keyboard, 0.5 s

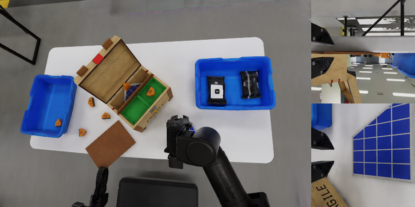R -26 771 124, 3 91 41, -100 0 7, 22. L -402 855 -96, 7 1 100, 0 -100 1, 23. Camera 855, -17 96 24, 99 17 0

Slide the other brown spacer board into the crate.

L> d1 w1 x3
